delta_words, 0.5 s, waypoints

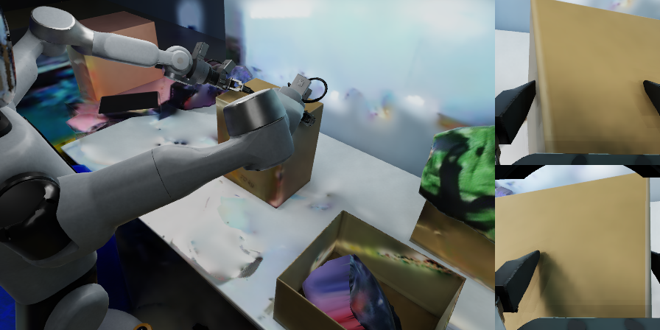R 162 580 1035, 24 53 81, 83 32 -45, 98. L 2 580 1179, 79 53 31, 52 -32 -79, 98. Camera 924, 0 61 79, 100 0 0

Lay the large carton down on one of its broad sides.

R left 59 up 19 near 45 tipnear 1 ccw 5 tipright 3 L left 39 up 18 near 62 tipaway 3 cw 5 tipleft 1
